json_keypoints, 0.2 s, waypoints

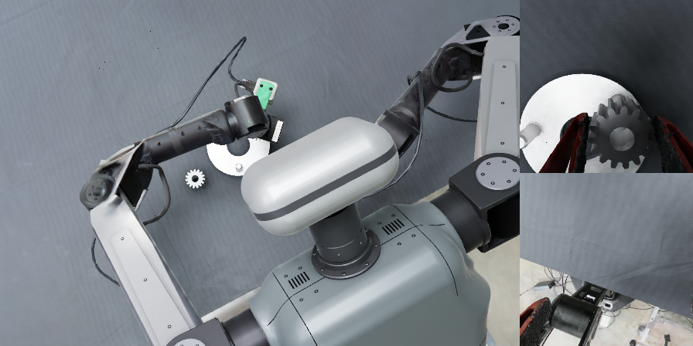R 152 -142 115, -6 27 -96, 19 -94 -28, 92. L 368 -54 64, 17 -19 -97, -75 -66 0, 42. Camera 19 142 1368, 20 -11 -97, -50 -87 0
{"right": {"points": [159.3, -174.4, 230.0, 141.6, -89.3, 130.1, 162.3, -194.7, 99.2]}, "left": {"points": [347.9, -31.2, 179.8, 345.1, -74.3, 63.7, 391.7, -33.3, 63.9]}}

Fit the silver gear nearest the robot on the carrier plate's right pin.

{"right": {"points": [159.4, -174.4, 230.0, 141.5, -89.0, 130.2, 162.3, -195.0, 99.1]}, "left": {"points": [350.0, -34.7, 178.6, 362.9, -64.3, 62.6, 378.0, -51.2, 62.6]}}
